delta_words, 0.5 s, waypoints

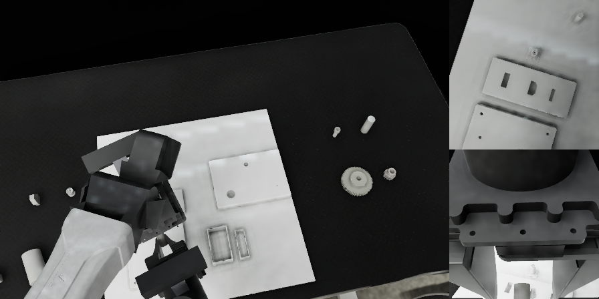R -109 683 166, -45 18 87, 89 -1 46, 12. L -115 652 185, -15 93 34, 88 -3 47, 47. Camera 763, 0 89 46, 100 0 0

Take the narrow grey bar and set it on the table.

R right 0 tipaway 0 close 12 L left 5 down 17 away 1 tipnear 3 open 1
